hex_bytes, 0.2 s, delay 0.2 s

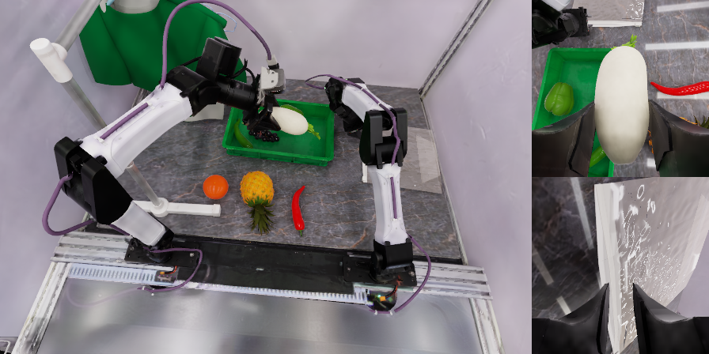R 372 806 629, 69 71 12, 72 -68 -13, 24. L 39 538 473, 90 44 5, -2 16 -99, 49. Camera 837, 2 87 49, 100 -2 0

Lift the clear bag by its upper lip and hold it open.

8017F37F7800800800B7A800800800800800800ECF
